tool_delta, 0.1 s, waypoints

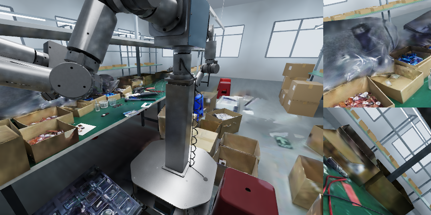R 106 112 1289, -82 33 46, -48 0 -88, 162, tips -100 4 163, -213 -171 120, -192 -197 120, -52 -80 41, -35 -102 41. L -406 119 543, -83 37 42, 31 -31 90, 168, tips -105 4 160, -203 186 113, -181 210 114, -47 84 38, -29 104 39. Camera 401, 0 37 93, 100 0 0

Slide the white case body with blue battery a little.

Rl500500501 L495504500500500500494t500501500i501499502m502498502
